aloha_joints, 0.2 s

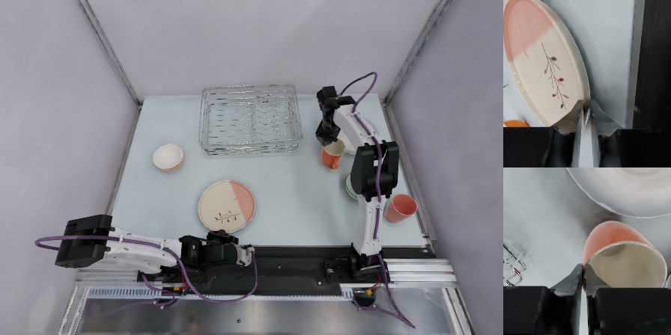R joints 10 123 108 -59 14 38, 454 -242 98, 32 -19 -93, -50 -87 1, 4. L joints -88 61 15 -14 -35 25, 120 134 24, 60 -37 -70, -74 7 -67, 8. Camera -176 11 955, 52 2 -86, 1 -100 -2
[-1.530, 1.068, 0.260, -0.251, -0.613, 0.438, 0.09, 0.177, 2.143, 1.892, -1.033, 0.249, 0.669, 0.05]

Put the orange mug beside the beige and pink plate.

[-1.490, 1.020, 0.254, -0.025, -0.514, 0.790, 0.00, 0.177, 2.143, 1.892, -1.033, 0.249, 0.669, 0.00]
